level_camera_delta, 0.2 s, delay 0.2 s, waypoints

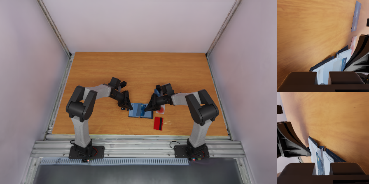R 56 921 396, -84 54 1, 54 84 -10, 2. L -40 929 412, 74 67 -7, 67 -74 -3, 0. Camera 947, 1 86 50, 100 -1 0

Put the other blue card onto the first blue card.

R504496506506501500498 L487520500501498511500
